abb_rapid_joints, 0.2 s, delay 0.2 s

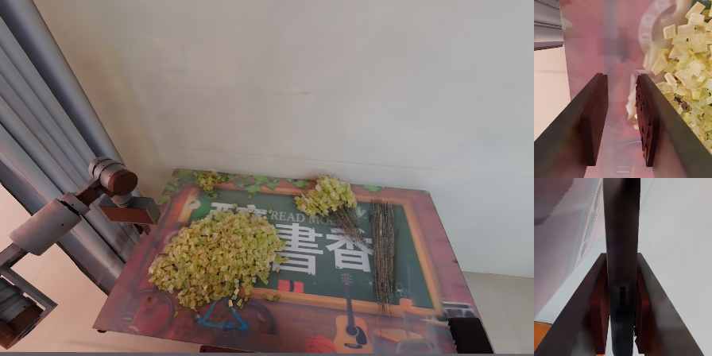R joints 66 -57 -136 -57 -118 78 53, 131 -572 53, 99 -11 0, 5 39 92, 10. L joints -116 -70 127 -88 -31 98 -30, 524 418 125, 0 0 -100, -8 -100 0, 17. Torso joints 168. Base. Camera 61 0 884, 68 0 -73, 0 -100 0
T_ROB_R: MoveAbsJ [66.5,-57.2,-135.6,-57.0,-117.6,78.2,53.2], vmax, fine, tool0;
T_ROB_R: g_MoveTo 10.1;
T_ROB_L: MoveAbsJ [-116.2,-70.1,127.4,-88.2,-31.1,97.8,-30.0], vmax, fine, tool0;
T_ROB_L: g_MoveTo 16.9;
Set_torso [168.0];
Set_base [0.0,0.0,0.0];

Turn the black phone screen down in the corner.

T_ROB_R: MoveAbsJ [63.6,-56.6,-128.1,-61.0,-122.0,73.8,21.5], vmax, fine, tool0;
T_ROB_R: g_MoveTo 0.0;
T_ROB_L: g_MoveTo 17.7;
